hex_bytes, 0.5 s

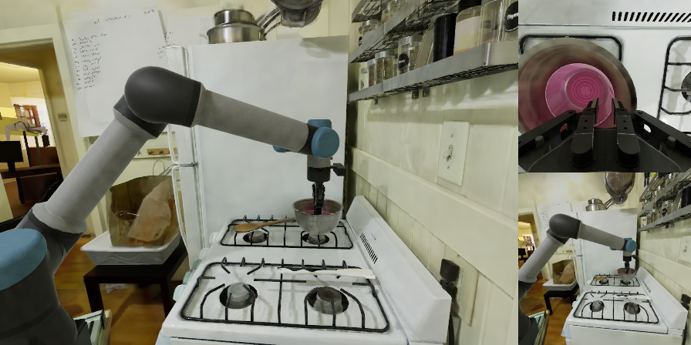R 187 313 814, -1 100 0, -12 0 -99, 20. Camera 429, -1 21 98, 100 4 0

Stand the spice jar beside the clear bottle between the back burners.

8A9A4540481DABF7CF5FB
